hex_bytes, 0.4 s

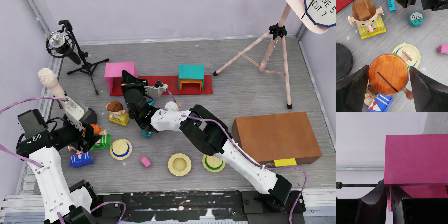R -198 837 644, -9 -1 100, 0 100 0, 5. L -277 785 373, 56 51 65, 75 0 -66, 56. Camera 957, -3 87 49, 100 4 0

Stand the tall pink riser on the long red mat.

7FD8457F17F58007E4FFF800800800800800800D2D
